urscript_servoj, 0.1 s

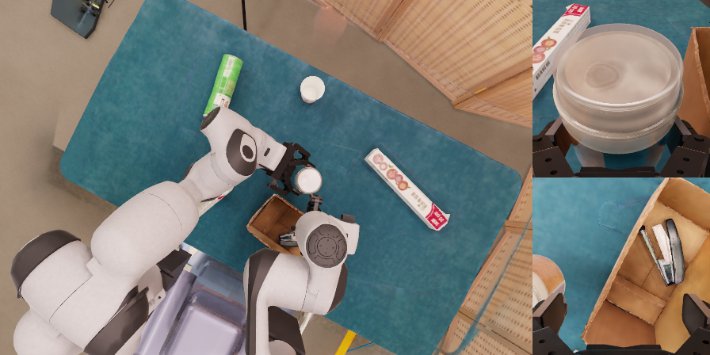R joints 11 -12 10 -140 2 130 44, 434 -81 251, 5 0 -100, -93 -36 -4, 85. L joints -11 17 -1 -125 -75 124 89, 529 -21 176, 1 -82 -57, -100 -2 0, 66. Camera 445 51 1196, 3 2 -100, 51 -86 0
servoj([0.1993, -0.2155, 0.1732, -2.4461, 0.0269, 2.2738, 0.7647]) # right
rq_move(0) # right
servoj([-0.1938, 0.2946, -0.0175, -2.1849, -1.3149, 2.1707, 1.5470]) # left
rq_move(57) # left

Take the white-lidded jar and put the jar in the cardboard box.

servoj([0.1878, -0.0422, 0.1980, -2.2365, 0.0119, 2.1937, 0.9580]) # right
servoj([-0.1954, 0.2994, -0.0192, -2.1830, -1.3158, 2.1716, 1.5484]) # left
rq_move(177) # left
